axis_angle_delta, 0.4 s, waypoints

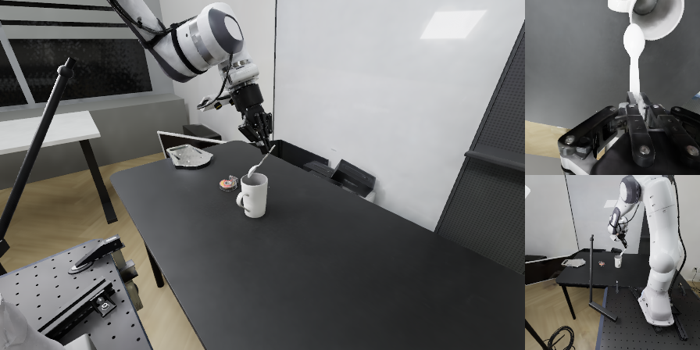R 570 139 260, 11 -38 -92, 95 30 -1, 11. Camera 150 -319 518, 58 66 -48, 75 -66 0

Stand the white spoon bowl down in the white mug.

position: 2.4 5.5 1.5; rotation: -0.93 -0.32 -0.15 14.5; gripper: 0.0
